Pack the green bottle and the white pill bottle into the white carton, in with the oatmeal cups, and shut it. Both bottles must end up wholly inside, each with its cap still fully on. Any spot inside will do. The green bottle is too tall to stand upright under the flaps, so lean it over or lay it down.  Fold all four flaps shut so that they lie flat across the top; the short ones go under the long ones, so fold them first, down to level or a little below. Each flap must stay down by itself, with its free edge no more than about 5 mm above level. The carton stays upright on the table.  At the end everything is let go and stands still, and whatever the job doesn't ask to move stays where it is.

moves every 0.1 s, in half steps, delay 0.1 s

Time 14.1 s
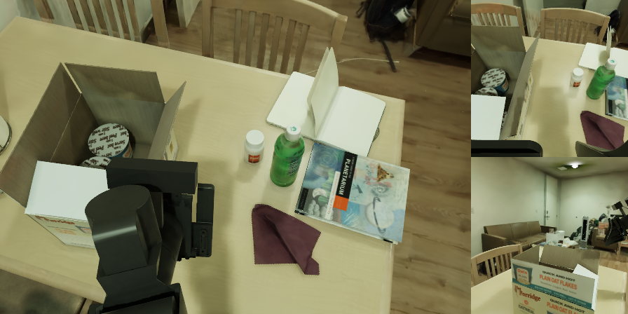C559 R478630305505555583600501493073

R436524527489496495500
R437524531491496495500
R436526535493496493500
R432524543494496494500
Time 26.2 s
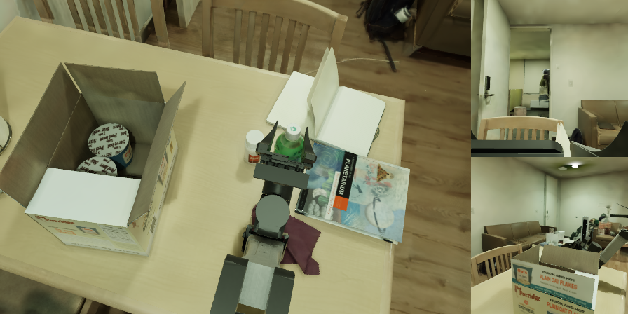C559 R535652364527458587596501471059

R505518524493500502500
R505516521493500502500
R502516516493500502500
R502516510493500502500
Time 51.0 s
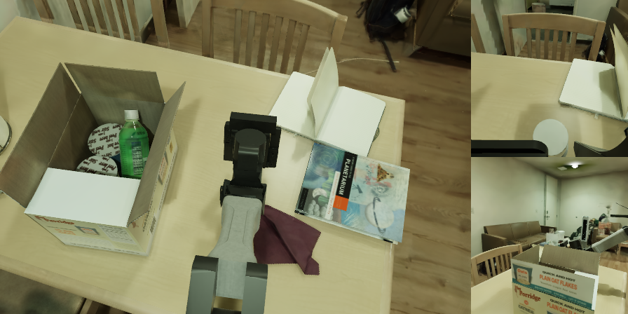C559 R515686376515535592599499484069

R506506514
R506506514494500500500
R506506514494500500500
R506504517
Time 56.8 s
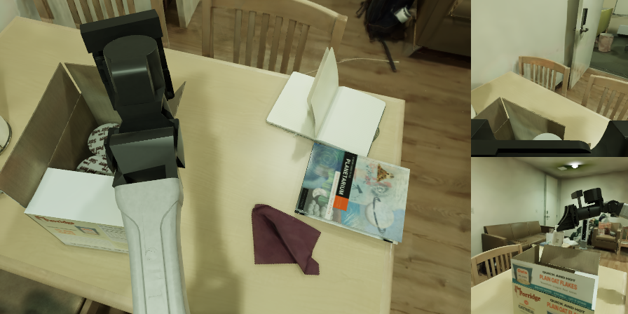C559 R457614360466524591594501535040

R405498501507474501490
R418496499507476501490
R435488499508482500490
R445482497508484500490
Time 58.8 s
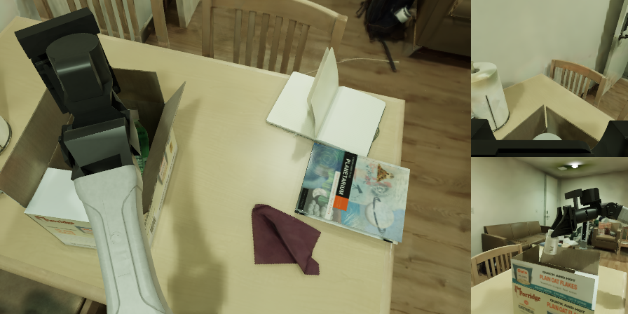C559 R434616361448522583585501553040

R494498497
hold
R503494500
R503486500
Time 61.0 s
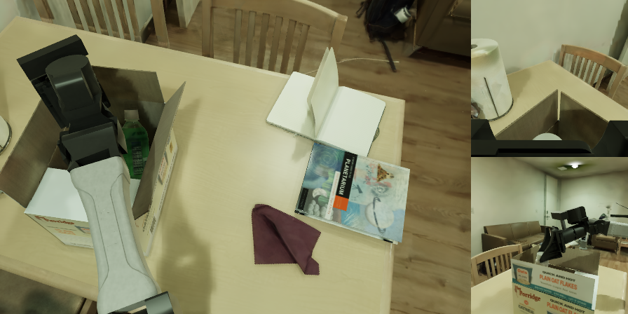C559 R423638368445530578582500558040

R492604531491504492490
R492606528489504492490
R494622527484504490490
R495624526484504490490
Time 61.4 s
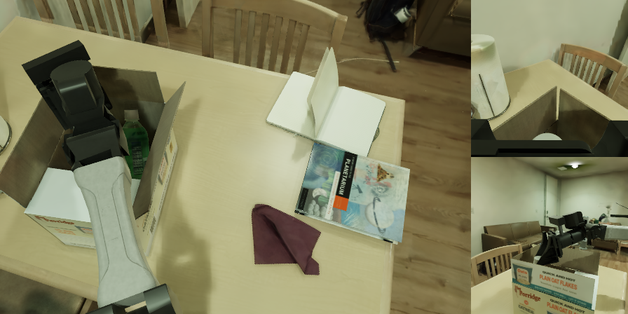C559 R423643370445530578582499558040

R495618523487504490490
R496608521487504490490
R495598520489504492490
R496588518490504493490
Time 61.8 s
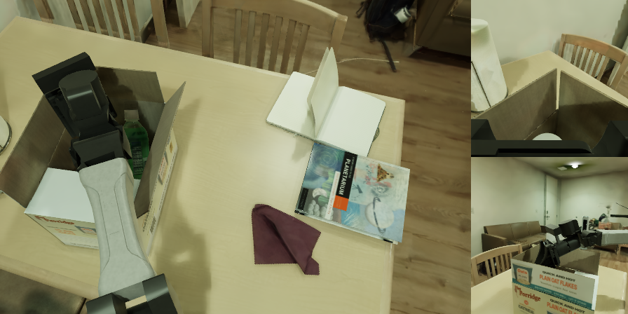C559 R423652372446534577582499558040

R497584514491504495490
R497582514491504495490
R497582511491504495490
R497574511491504495490
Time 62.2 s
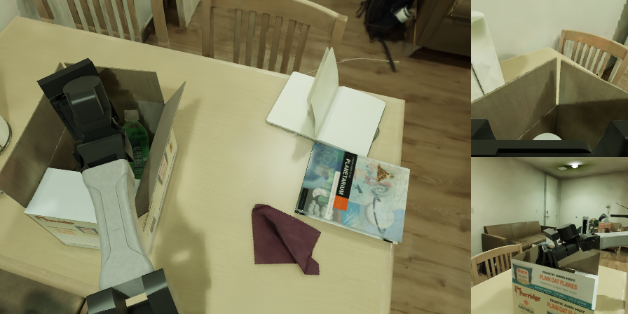C559 R422656372446534577582499558040

R497574511493504496490
R499570510491504495490
R500568508491504495490
R499560507491504495490
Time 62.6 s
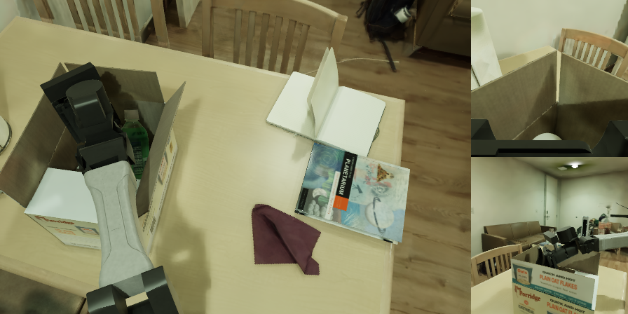C559 R422658373446534577582499558040

R499560507491504495490
R499560507491504495490
R499560507491504495490
R500558506491504495490
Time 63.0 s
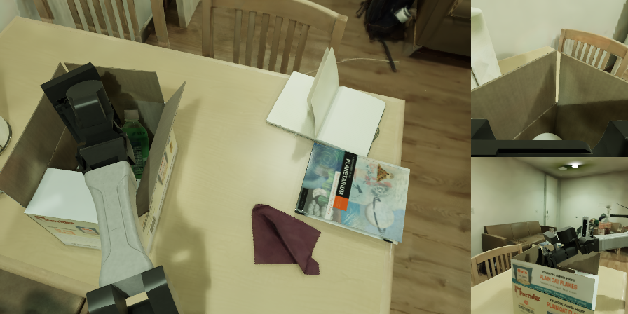C559 R422659373447534578582499557040

R499550501491502495490
R500530500494502497490
R500506500
R501496499
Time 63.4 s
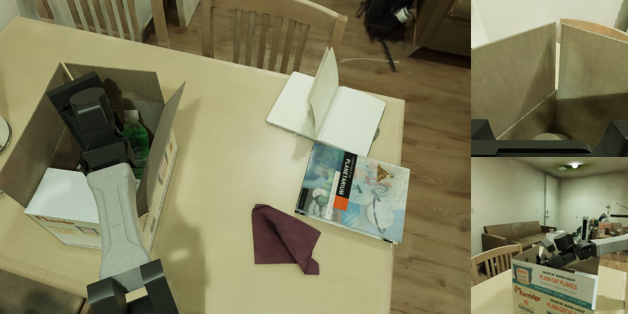C559 R422666374448538577583499556040

R501496499
R501496499
R501496499
R501496499
R501496499
hold
R501496499
R500496497
R501496499500500500524
R501496499500500500524
R501496499500500500523
R500496497500500500505
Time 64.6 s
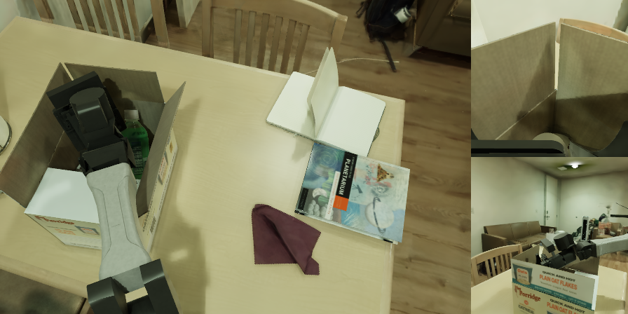C559 R422666374449538577583499556062

hold
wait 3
R500486497
R500474494501498501500
R501444490504498504500
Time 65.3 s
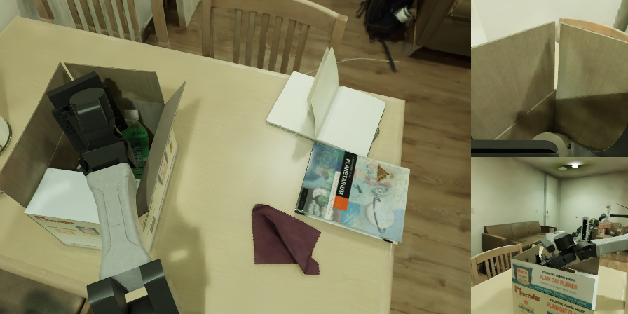C559 R422667374449538577583499556062

R503412489509500505500
R524378487511504508500
R545344488517510511500
R541354492519510509500
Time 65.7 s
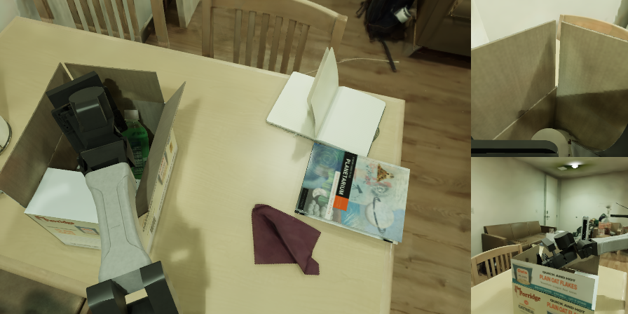C559 R423663371449540576583500556062

R561352497520514511500
R589366502516520510500
R615376505511526508495
R626372504511530508495
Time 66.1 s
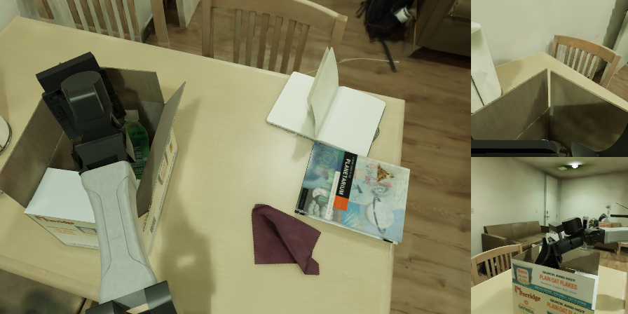C559 R429647371451532581585498552061

R624364500514532508494
R616356495516530510500
R595374508519530509484
R577394524519530509486
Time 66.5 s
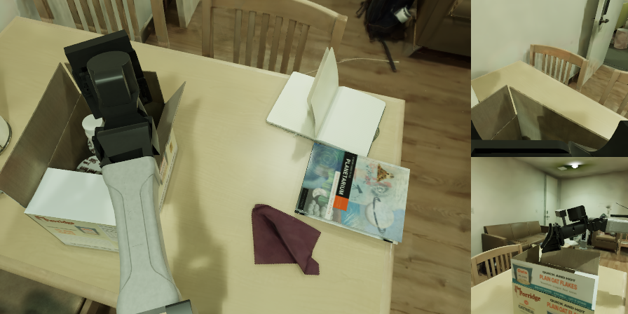C559 R448630373464526590593498537044

R552434538517530508481
R534472552514528508490
R520530563506524506482
R513564570500520506500
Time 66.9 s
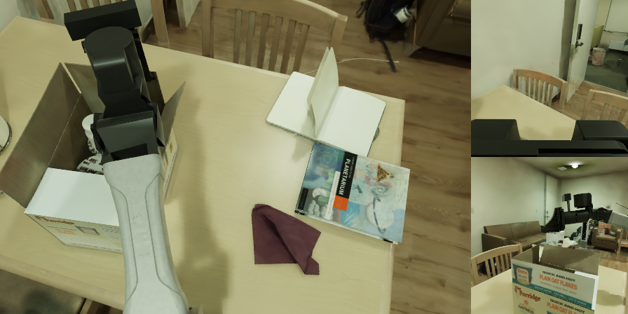C559 R454617377476514596597498525022

R510560559499514504494
R507534545503508506500
R504506534509506505500
R501490528511504505500
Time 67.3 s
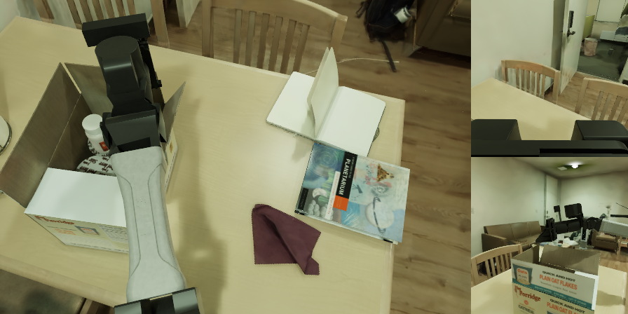C559 R455629383480520596598498520016

R501490528511504505500
R499502530510502504494
R499514530507502504494
R498520531506502503500
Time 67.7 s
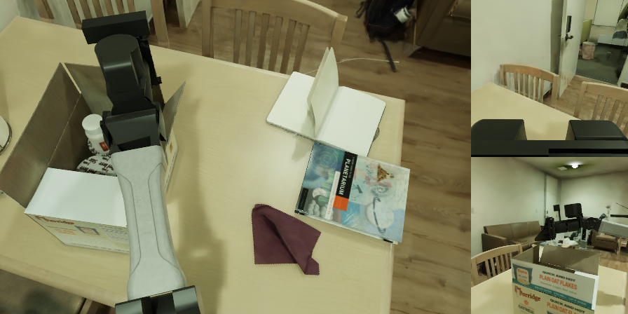C559 R455627385481517597598498519006

R498522531504502504500
R498520528
R499512521506500503500
R500502517507500504500
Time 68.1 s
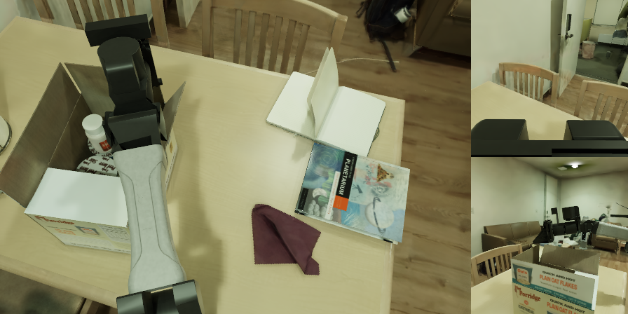C559 R455631387481518597598499519008

R500496517507500504500
R500500514
R502500513
R502500513
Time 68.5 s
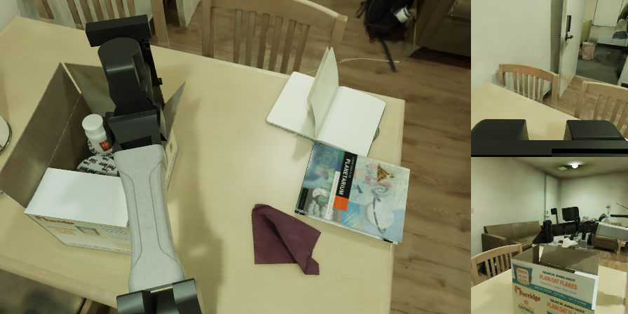C559 R455630387481516597598499519008

R500500511
R500504508
R500504503
hold
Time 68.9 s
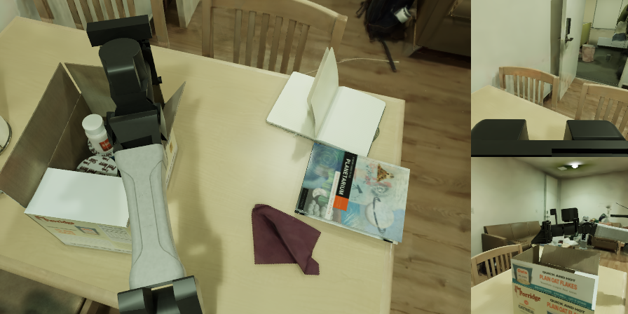C559 R455631389481515597598500519008

R499496499
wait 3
R501504499
R500508497
R500520497
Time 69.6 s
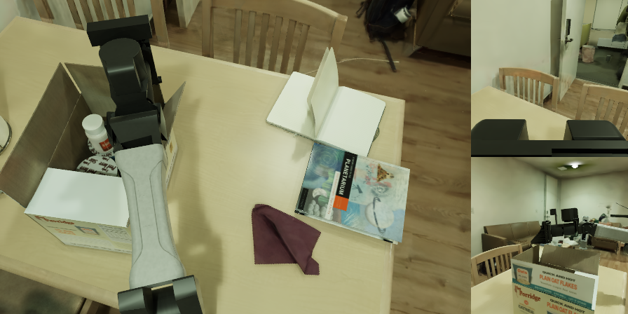C559 R454630389481514597598500519008

R498530496
R498518482
R498526470
R496530455490500496500
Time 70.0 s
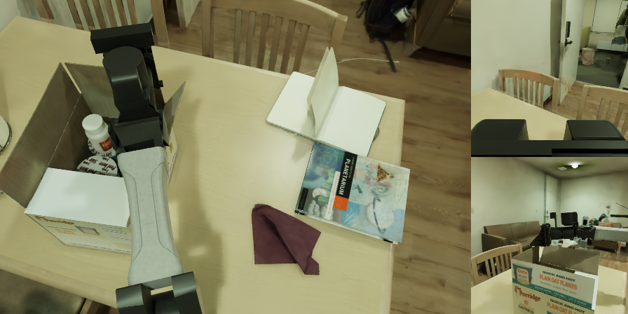C559 R454633389481510598598501519008

R496532446486500495500
R490538441474502492500
R486542439467502491500
R482548441463502489500
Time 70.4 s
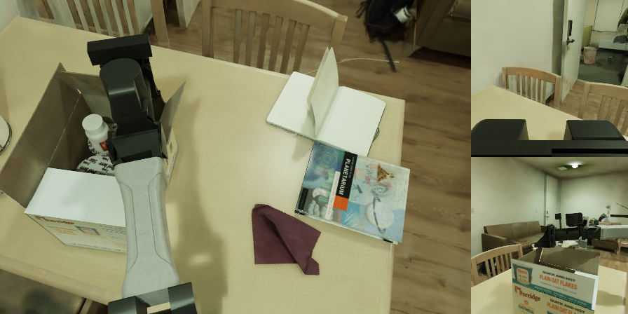C559 R453634383481513597598500519008

R476554438457500490500
R470566436455502490500
R466578431452506490500
R467586433456510491500
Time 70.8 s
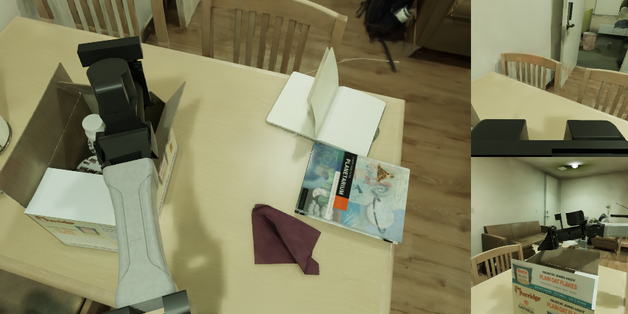C559 R451638378484526595599499517008

R467592436457510492500
R472590443462508494500
R481586451467508494500
R488580458474508495500
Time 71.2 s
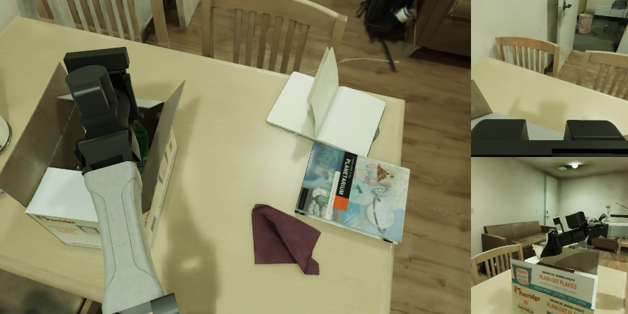C559 R447645372488536592599500513008

R491572463477508495500
R492562470482508496500
R495540479487506496500
R500532483490506496500
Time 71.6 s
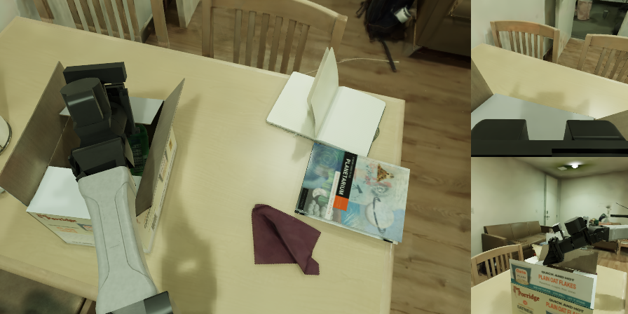C559 R446652369491543590599500510008

R500534483490504496500
R500538483490504496500
R500538483490504496500
R500526486493502496500
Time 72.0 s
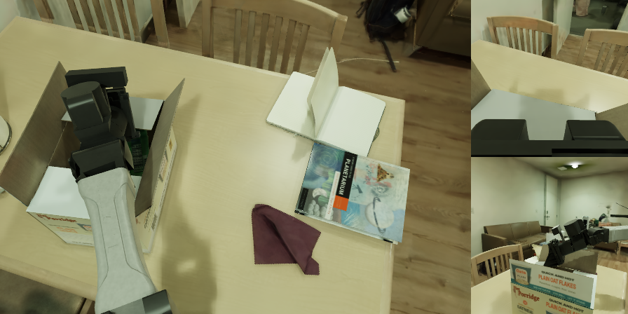C559 R446656368492545589600500509008

R498516487494502497500
R498512490
R498512490
R498512490
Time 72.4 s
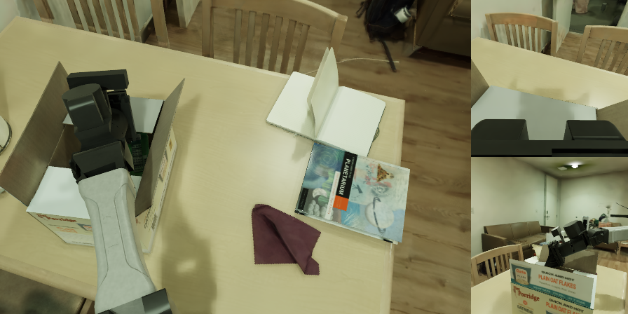C559 R446657368493546589600500508008

R498512490
R498510490
R498512490
R501510490
R503508491
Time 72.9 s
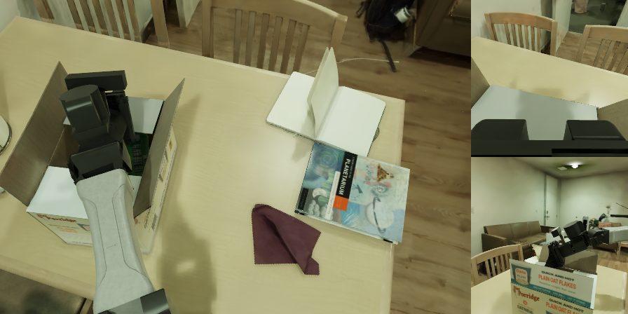C559 R445658368493546588600499508008

R503504494
R503496497
R501494499
R501494499
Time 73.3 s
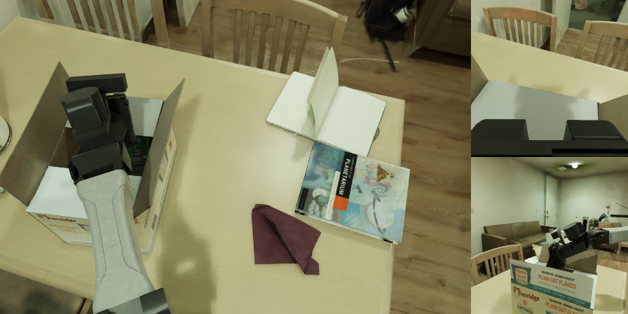C559 R446659367494548587600499508008

R500492500
R501492501
R501492501
R500492500
R500492500
R501492501
R500478497504498501505
R498464493506496500505
R495430482510492501518
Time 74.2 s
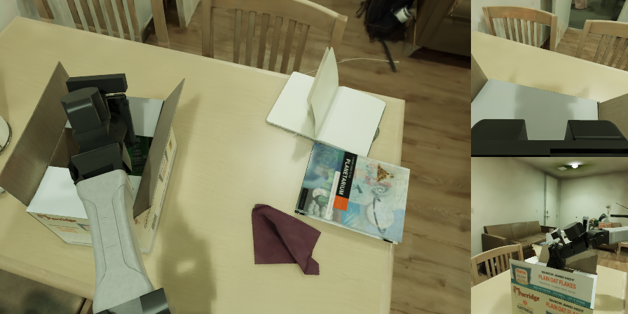C559 R446659367494548587600499508011

R492394470514486503515
R508366455517480502522
R524354446518474504512
R545378444516474501516
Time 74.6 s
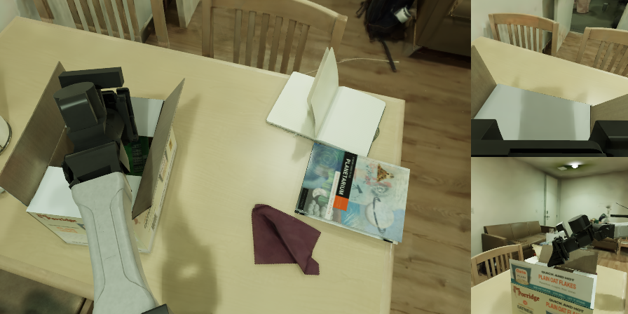C559 R446645361489544589599500513044

R561418445508474500507
R573462456503478497506
R571486460498478496509
R564488459497476494509
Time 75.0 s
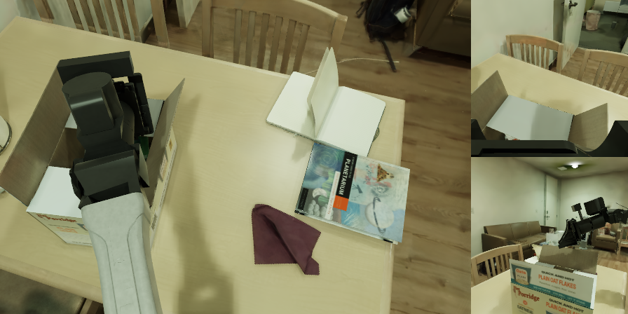C559 R457631353481538590598501520053

R556476456498476496505
R558464453503476497507
R563462449506476497507
R563470449504476498506
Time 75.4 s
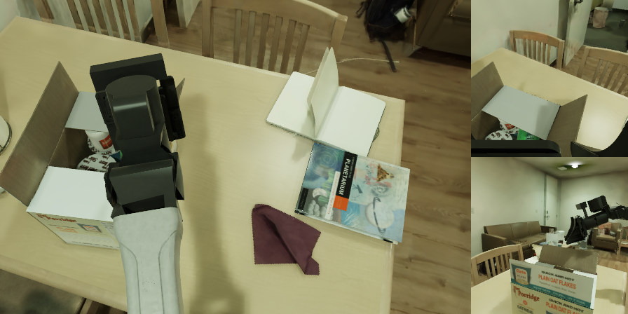C559 R466628348476539589597500526063

R564490451503478497505
R564510451501480499505
R560524452500482497500
R557534458503484497500
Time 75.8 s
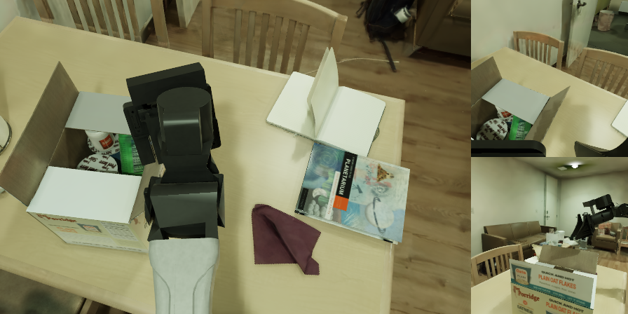C559 R480628339471540587595501531070

R554534463506486497500
R552532469508488497500
R529538484513488495500
R508546497515490495500
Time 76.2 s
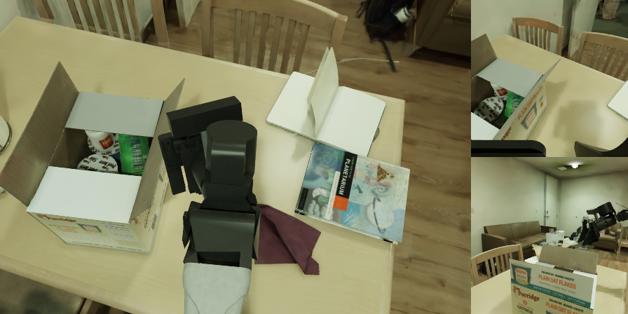C559 R489638332470544585595503532070

R492548503515490495500
R468534516515492495500
R443512525515492495500
R445488528518494495500
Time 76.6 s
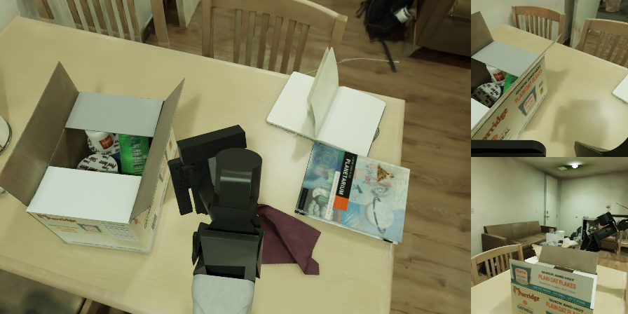C559 R487649329468547583594504534070

R443464531517498497500
R448454534513502498500
R458454532510504498500
R443448537507502498500
